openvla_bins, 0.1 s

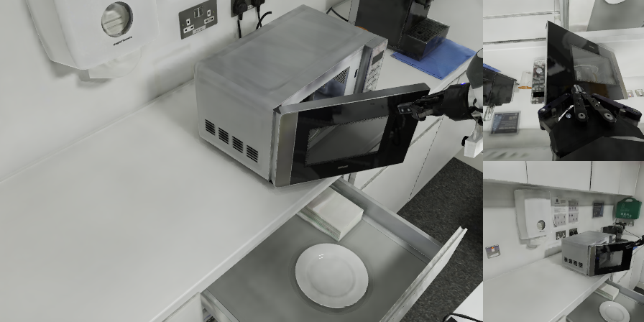R 368 -120 1004, -57 -1 82, -74 44 -51, 0. Camera 848, 0 -70 -71

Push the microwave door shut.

125 118 139 132 122 129 1
